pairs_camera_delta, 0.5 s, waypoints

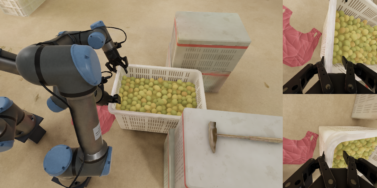R -120 -130 1061, 37 75 55, 92 -22 -32, 56. L -147 51 928, 36 26 90, 93 -21 -31, 56. Camera 1073, 0 -57 -82

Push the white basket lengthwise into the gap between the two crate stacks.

R: position x=+0 y=-2 z=+1 rotation rx=+0.2 ry=+0.9 rz=-0.7 grip=+1 | L: position x=-1 y=-3 z=+1 rotation rx=+0.4 ry=+1.1 rz=-0.8 grip=+1
